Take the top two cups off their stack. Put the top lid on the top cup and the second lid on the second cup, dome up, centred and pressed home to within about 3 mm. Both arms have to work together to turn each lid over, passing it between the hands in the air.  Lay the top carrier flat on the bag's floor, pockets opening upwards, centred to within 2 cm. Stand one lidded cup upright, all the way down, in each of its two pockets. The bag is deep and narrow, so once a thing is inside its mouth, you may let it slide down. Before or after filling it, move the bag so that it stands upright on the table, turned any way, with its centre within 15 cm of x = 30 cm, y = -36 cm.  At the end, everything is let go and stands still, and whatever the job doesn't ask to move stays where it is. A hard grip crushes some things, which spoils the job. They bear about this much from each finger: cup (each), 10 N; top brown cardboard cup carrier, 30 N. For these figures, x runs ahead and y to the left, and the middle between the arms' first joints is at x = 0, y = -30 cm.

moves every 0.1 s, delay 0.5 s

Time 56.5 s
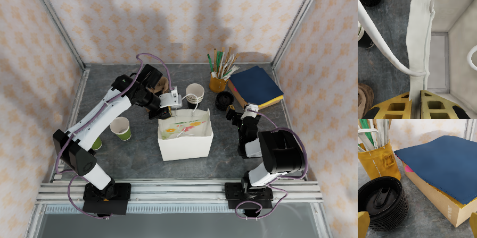C560 R572717387511523597598515485093 L490683358554584505509499400002

R495491499 L500501499499501500533
R491482499499500500500 L500500499499501500520
R486474500498499499500 L499499499
R484479504493496498500 L495489499
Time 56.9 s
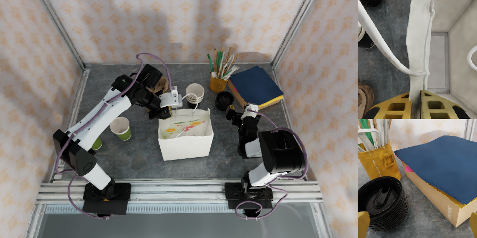C560 R572717387511523597598515485093 L490682358555584505510499400002

R484490506487494497500 L490478499
R485508506480492494500 L484466497499499499500
R482519505475488493500 L478461496499498499500
R484519502480489494500 L480476493496499500500
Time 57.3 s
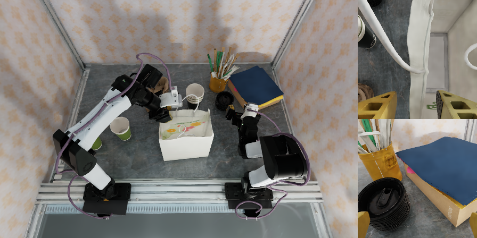C560 R571714387510523597598515486093 L490682358555584505510499400033

R483518501480487494500 L477482490496495498500
R482518502478485493500 L475485489497491495500
R480516506477484493500 L470483489499485491500
R480516506477483492500 L470482490501482488500
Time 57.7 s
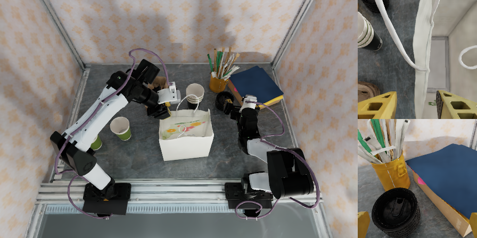C560 R567707390507530595599512489093 L489675359556582509512502401033

R484519500479486493500 L475482495503480486500
R488519496482488494500 L479483502504479485500
R492514494487492496500 L483488511503478486500
R494509495492494498500 L485491518503477488500
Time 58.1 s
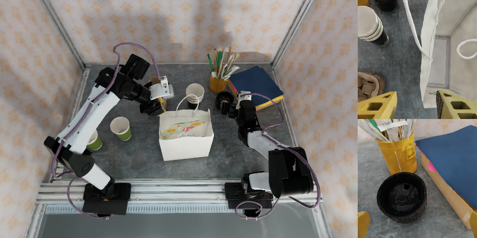C560 R563710391498546589600506499093 L482669358557581512519502402033

R496505497495496499500 L490498530502475492500
R496502499497497499500 L492505540501473496500
R497500501498497499500 L492511549501471499500
R497500501498497499500 L492515553500470501500
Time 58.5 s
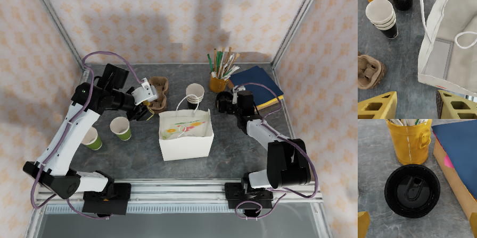C560 R560713393492560579600501509093 L472666354562574527538501408033

R497499501 L492520556499470503500
L492522557499470503500
L492522556500470504500
L492521555500470504500
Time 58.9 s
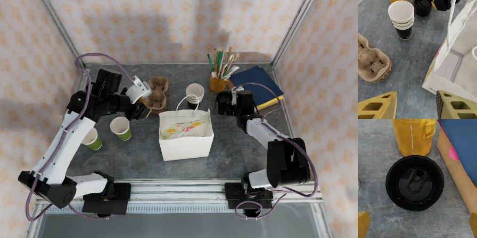C560 R559714392491564576599501511093 L469666360560570540557497418033

L495522553500472504500
L498521553500474503500
L499512547502479502500
L503509546503482501500
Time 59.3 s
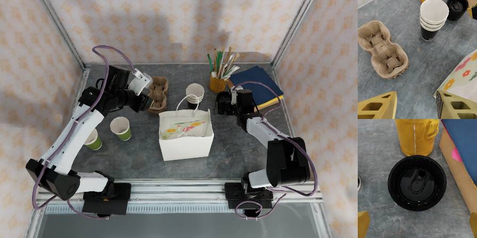C560 R559714392490565575599500513093 L468673373546573551577496436033

L506511545502484501500
L509516547501485502500
L506512537501488502500
L506514536500488502500
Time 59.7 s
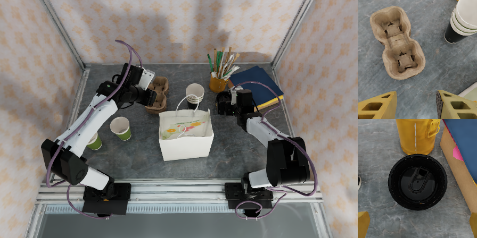C560 R559714392489565575599500514093 L467684385530579554590497456033

L507514537500488502500
L509519542499487503500
L505521532498489504500
L502522527497490504500
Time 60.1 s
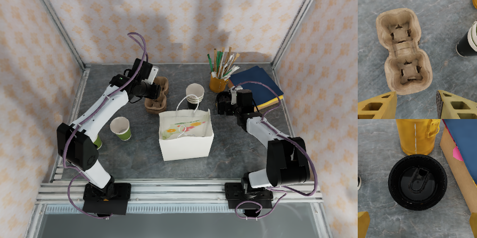C560 R559714392489565575599500514093 L470691395522581554595496468033

L501518524498490504500
L501516524498491505500
L499519520496491506500
L497520515495492506500
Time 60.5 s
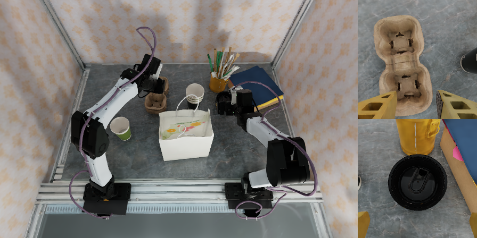C560 R559714392489565575599500514093 L474696405517582554597495476033

L495518510496493506500
L494517508496494506500
L494515507497495506500
L495515509497495506500
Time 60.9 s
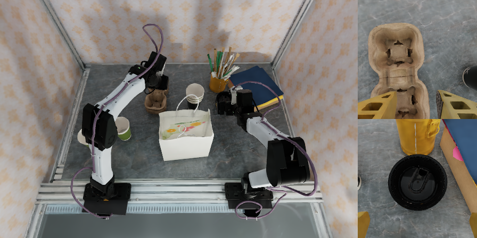C560 R559714392489565575599500514093 L476700412514583554598495483033

L494516508497495506500
L495516509496495506500
L494515507497496506500
L493513505497496506500
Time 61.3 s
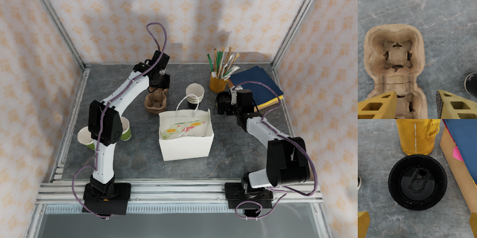C560 R559714392489565575599500514093 L478703415511584552599495487033

L491512502497497506500
L491511502498497506500
L492511502498497506500
L492511502498497506500
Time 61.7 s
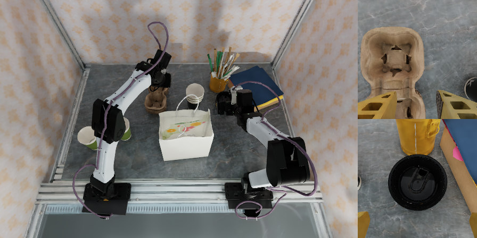C560 R559714392489565575599500514093 L479705418510585552599494489033

L493510502498497505500
L495507501498498504500
L497502500
hold
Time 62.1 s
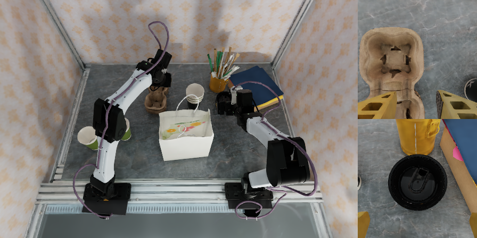C560 R559714392489565575599500514093 L478705418510585551599495490033

hold
hold
hold
hold
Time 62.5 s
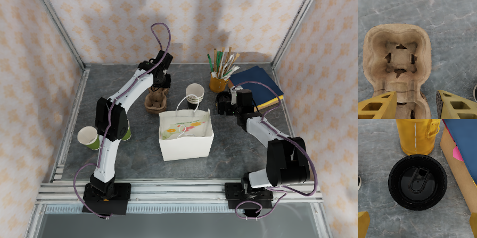C560 R559714392489565575599500514093 L477708419504587549600499492033

L503502504
L505505509
L508512518
L509519522
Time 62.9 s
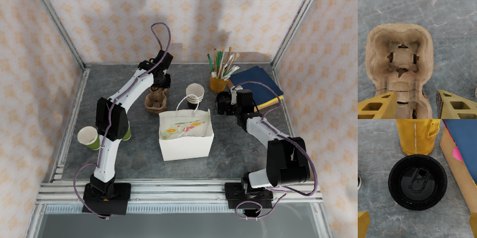C560 R559714392489565575599500514093 L476708418503587549600500493033

L506519517
L503519512
L502516509
L503513511
L501511508
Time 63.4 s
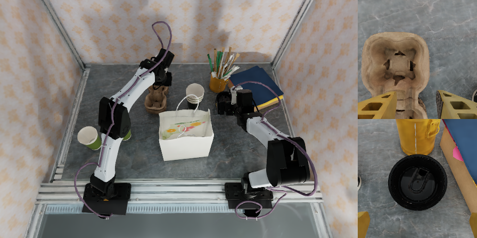C560 R559714392489565575599500514093 L479709423504586551600499493033

L500512505
L498512503
L498512504
L498513504
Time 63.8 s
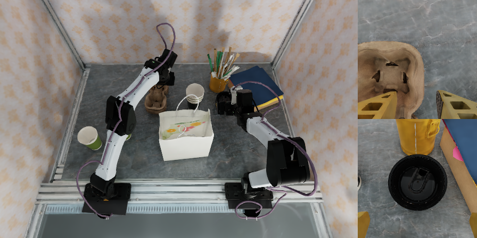C560 R559714392489565575599500514093 L481714427504586550600500493033

L498515505
L499517506
L499518506
L499517506
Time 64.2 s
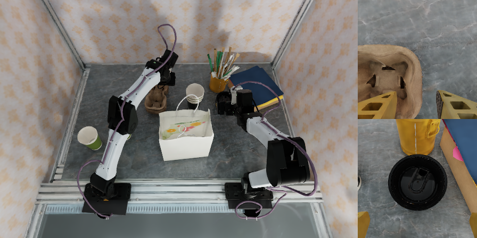C560 R559714392489565575599500514093 L482716428504587550600500493033

L499514506
L498512506
L498511506
L498511505
L498510505
L498506504
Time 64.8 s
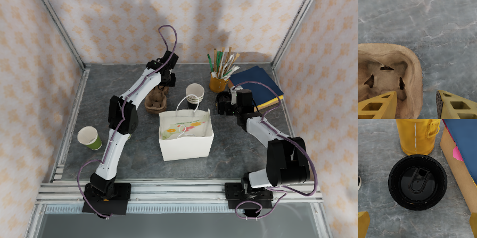C560 R559714392489565575599500514093 L482718428503587549600500493033

L499503503
hold
hold
L502499499
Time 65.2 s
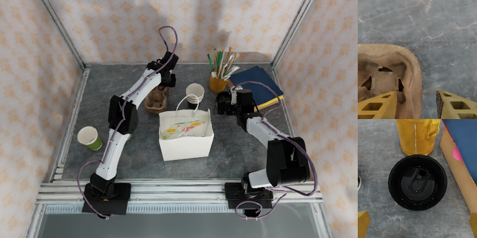C560 R559714392489565575599500514093 L482720429503587549600500493033

L501500498
L501500498
L501500499
L501499499
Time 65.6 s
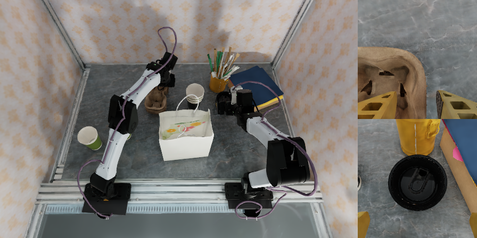C560 R559714392489565575599500514093 L481721430503587550600500494033

L501498499
hold
hold
hold
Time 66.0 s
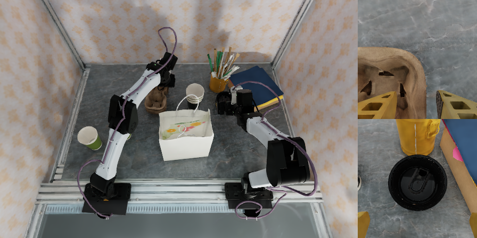C560 R559714392489565575599500514093 L481721430503587550600500493033

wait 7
L500498500500500500495
L500498500500500500495
L500499500500500500492
L500498500500500500492
L500499500500500500492
L500499500500500500492
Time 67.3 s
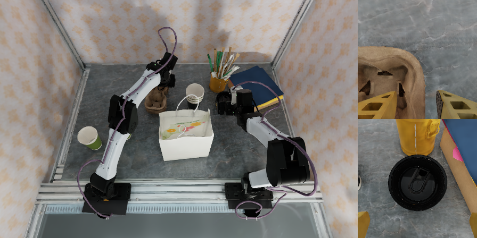C560 R559714392489565575599500514093 L481721430504587549600500492032

L500500499500500500492
L500500499500500500493
L500500499500500500494
hold
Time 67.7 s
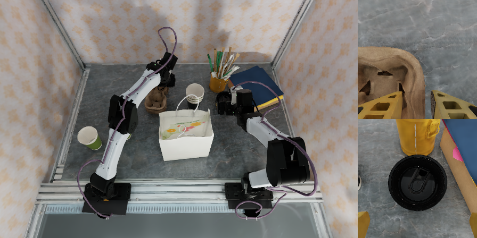C560 R559714392489565575599500514093 L481721430504587549600500492021

hold
hold
hold
hold
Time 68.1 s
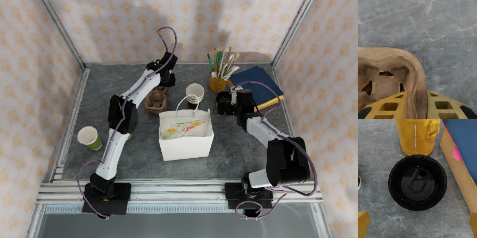C560 R559714392489565575599500514093 L481721430504587550600500492011

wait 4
L500500499500500500527
L500501499500500500527
L499500499500500500514
L501494502
L502492503
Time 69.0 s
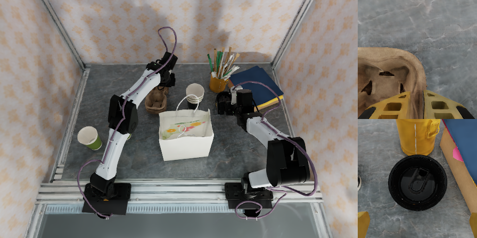C560 R559714392489565575599500514093 L481721430504587550600500492007

L502492503
L501494503
L501496503
L501496503
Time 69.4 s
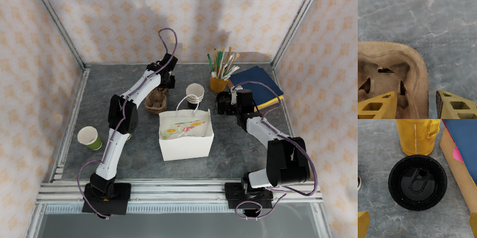C560 R559714392489565575599500514093 L481723429503588548600500492033

L501496503
L502496503
L502496503
L501497503
L501497502
L501496501
L500495501
L500495501
L500496501
L500497500
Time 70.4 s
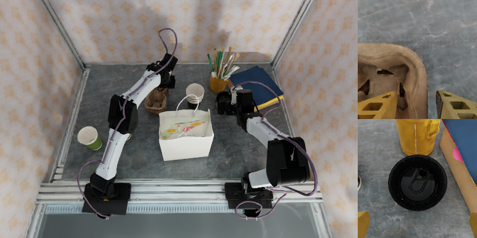C560 R559714392489565575599500514093 L481723429504587548600500492033

hold
hold
hold
L500500500500500500495
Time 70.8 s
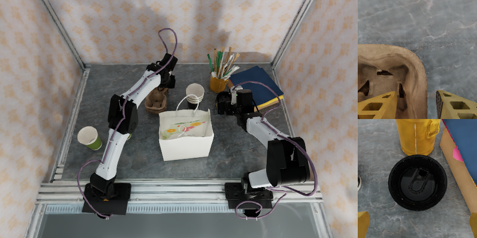C560 R559714392489565575599500514093 L481723429504587549600500492033

L500500500500500500495
L500500500500500500492
L500500500500500500492
L500500500500500500492
L500500500500500500492
L500500500500500500492
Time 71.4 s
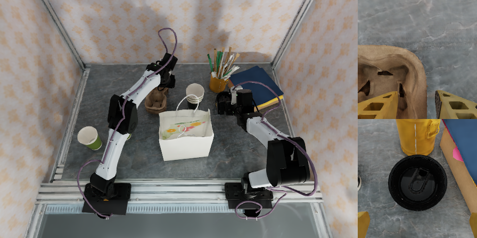C560 R559714392489565575599500514093 L481722430504587549600500492030

L500500500500500500493
L500500500500500500494
hold
hold
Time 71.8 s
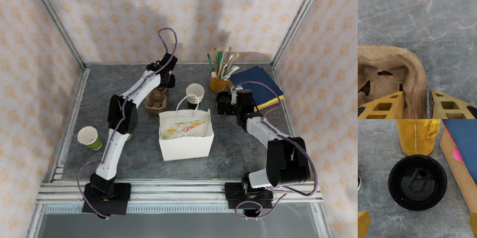C560 R559714392489565575599500514093 L481722430504587549600500492018

hold
L500500500500500500506
hold
hold
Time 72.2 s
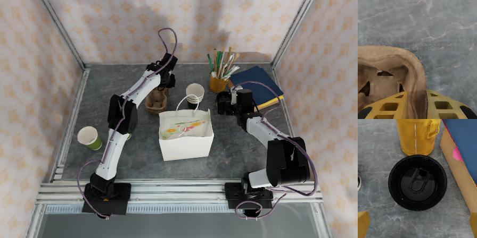C560 R559714392489565575599500514093 L481722430504587549600500492011

hold
L500498500
L500495500
L500487500
L500479500
L499468499
L497468495
L494476489495500502500
L491488483492500504500
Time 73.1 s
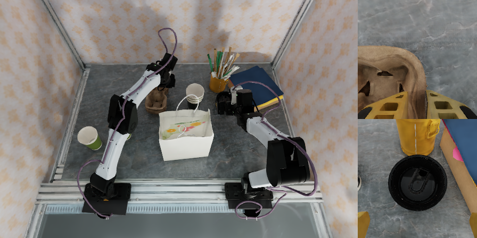C560 R559714392489565575599500514093 L481722430504587549600499492011

L490506481489500506500
L490519482488500506500
L492531486488500506500
L494537489488500506500
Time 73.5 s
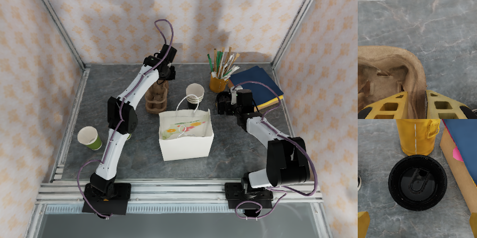C560 R559714392489565575599500514093 L483706432508582556600496492011

L495534491490500505500
L496528494492500504500
L497526495492500504500
L499517497495500502500
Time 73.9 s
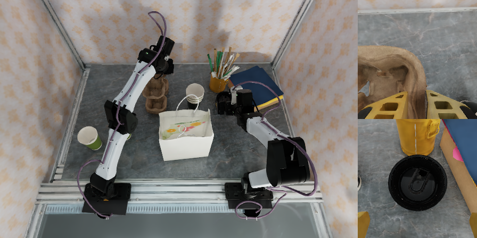C560 R559714392489565575599500514093 L481695429509581558600495492011

L499516498495500502500
L499521498495500503500
L499520498495500503500
L499514499497500502500
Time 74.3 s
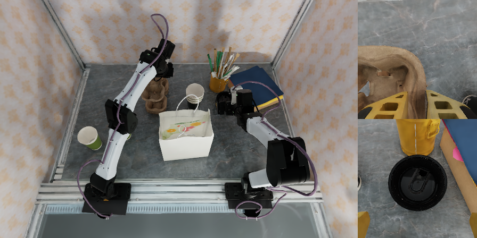C560 R559714392489565575599500514093 L480699427506584553600498492011

L499506499
hold
hold
hold
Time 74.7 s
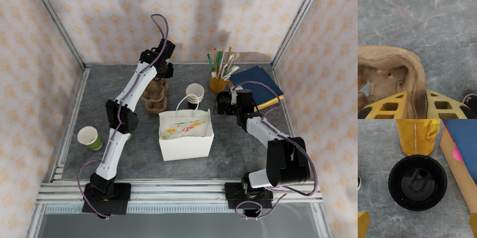C560 R559714392489565575599500514093 L480701427506585552600498492011

hold
hold
L500496501
L501495501
L501495501
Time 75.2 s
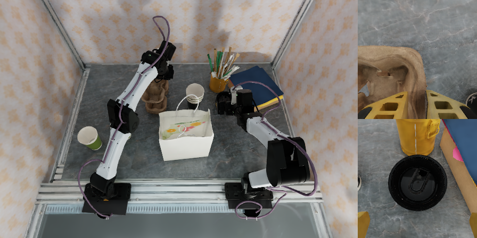C560 R559714392489565575599500514093 L480704427504587549600499492011

L501495502
L501494502
L501493502
L501493502
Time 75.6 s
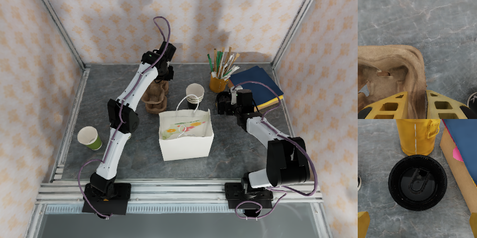C560 R559714392489565575599500514093 L480705426504587548600500492011

R500504502501500500500 L501486497503502498500
R499508504503500500500 L501479492504503497500
R498515507505500500500 L502465483507506496500
R497523507506500500500 L505450480510508493500
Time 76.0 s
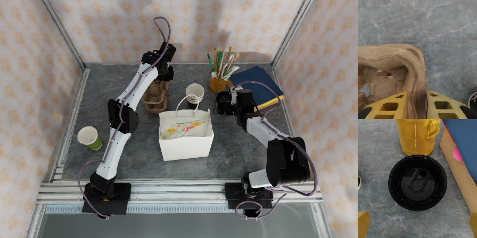C560 R559714392489565575599500514093 L480705426504588548600500492011

R496527506506500499500 L508443479512509492500
R496521507506499499500 L511443480513510491500
R497512509507500499500 L513451478511510492500
R498508510507500499500 L513457475509511493500
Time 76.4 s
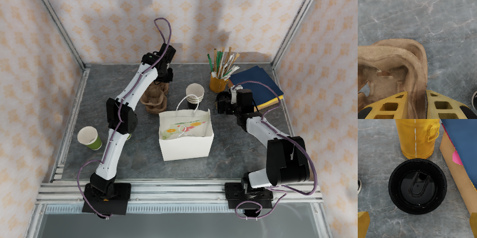C560 R558714394489563577599500514093 L478707424503589546600501491011

R499508506505500499500 L512467482507509494500
R500509503 L510467480508510494500
R500508502 L510464478509511493500
R500508503 L510462474509512493500
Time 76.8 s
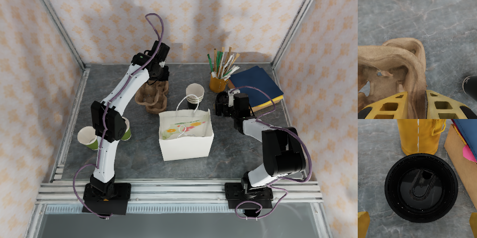C560 R557721396488560579599500515093 L477692417510584554599498485011

R500508503 L512454473513515490500
R500505504 L512452472515518489500
R500501504 L512464479512515491500
R500498504 L513462480514517490500
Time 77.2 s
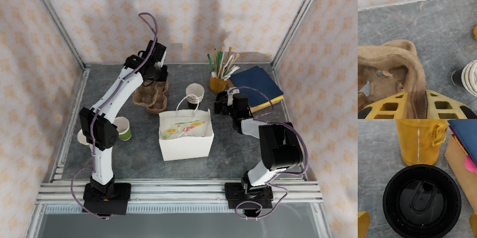C560 R556722400488555582599500515093 L478683410517580558597495477011

R500497504 L514463479515519489500
R500497504 L513462473516521488500
R500498504 L514452471519523487500
R500499502 L512447472520523486500
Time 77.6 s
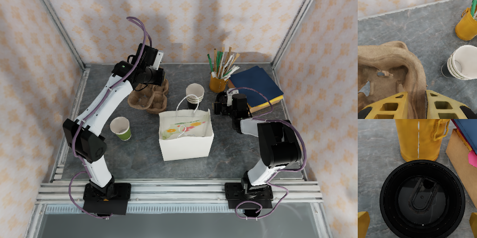C560 R556724400488557581599500515093 L478672401529573562594492466011

L511448473520523486500
L511451472520523486500
L512454470519524487500
L512454468519524487500
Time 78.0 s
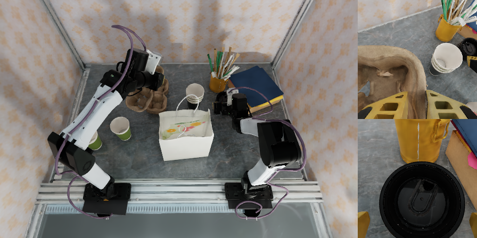C560 R556724401488556582599500515093 L480665392544563563586490450011

L511452467520524487500
L512456462518525487500
L514459458516525487500
L513469466512521490500
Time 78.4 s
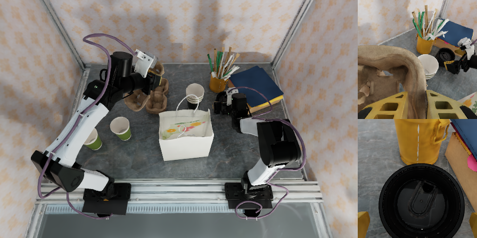C560 R556724401489556582599499515093 L481652383563547562573490433011

L513475463509520491500
L514481460507520492500
L515484456506520493500
L516483451506521492500
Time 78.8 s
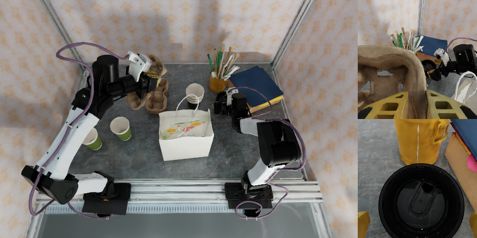C560 R556724401489556582599499515093 L482641374579530554558494419011

L517483448506522492500
L516485449504521493500
L521488452503520493500
L526493454503518493500
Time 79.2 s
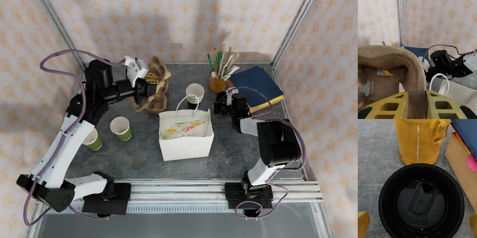C560 R556724401489556582599499515093 L485636364588521542544496410011

L524497462501515494500
L527503474501510495500
L530507484501505495500
L529510489500502496500
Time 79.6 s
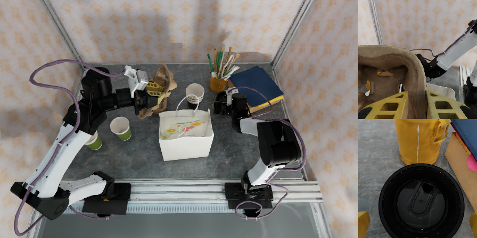C560 R556724401489556582599499515093 L490633349595515526526498404011

L523518498500499496500
L518525505500497496500
L513524507500496497500
L508523504501497496500
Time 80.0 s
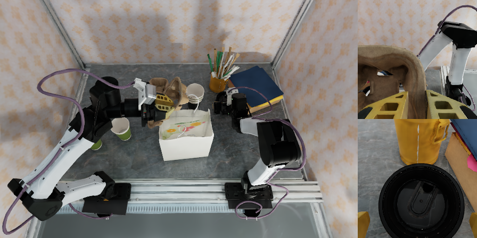C560 R556724401489556582599499515093 L498635337599512510510500400011

L504519503502498494500
L502520502502498494500
L501515501502499494500
L501507501503499494500
